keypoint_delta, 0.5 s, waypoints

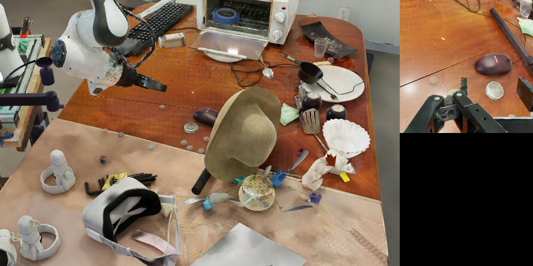R -130 849 1218, 65 61 46, 69 -23 -68, 64. Camera 1009, 0 65 76, 100 0 0

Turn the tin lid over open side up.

R546600464527455520507493487
